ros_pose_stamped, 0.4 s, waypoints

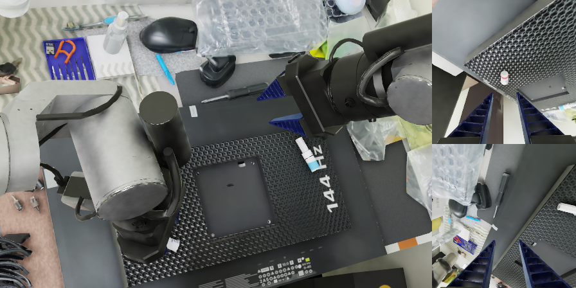R 425 -185 120, 23 24 -94, -78 -54 -32, 40. L 242 -10 107, -17 -37 -91, 91 -41 0, 41. Camera 150 193 847, 27 -35 -90, -10 -94 33
right_pose: {position: {x: 0.4249, y: -0.1852, z: 0.1204}, orientation: {x: -0.877, y: 0.451, z: -0.047, w: 0.160}}
right_gripper: {position: 0.0404}
left_pose: {position: {x: 0.2417, y: -0.0099, z: 0.1072}, orientation: {x: 0.822, y: 0.529, z: -0.177, w: 0.113}}
left_gripper: {position: 0.0409}

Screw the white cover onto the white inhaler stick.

right_pose: {position: {x: 0.3921, y: -0.2326, z: 0.1133}, orientation: {x: -0.959, y: 0.244, z: -0.077, w: 0.120}}
right_gripper: {position: 0.0414}
left_pose: {position: {x: 0.2415, y: -0.0099, z: 0.1070}, orientation: {x: 0.822, y: 0.530, z: -0.177, w: 0.112}}
left_gripper: {position: 0.0402}
